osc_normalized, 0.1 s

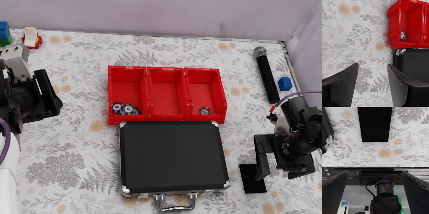R 201 -272 123, 4 0 -100, -2 -100 0, 91. L 375 301 205, 71 -30 -64, -2 -92 40, 50. Camera 0 198 868, 47 -21 -86, -11 -98 18

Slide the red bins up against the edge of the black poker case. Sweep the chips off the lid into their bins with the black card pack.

done
